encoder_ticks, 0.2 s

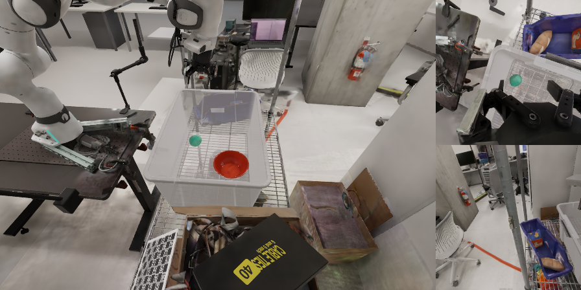R joints 0 36 18 -75 -3 97 84, 643 180 310, -23 8 -97, 91 38 -18, 83. Camera 844 -593 720, -10 70 -71, 99 14 0
2051,2452,2251,1200,2014,3152,3009,83

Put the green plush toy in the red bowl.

2039,2561,2258,1338,1999,3061,2846,87
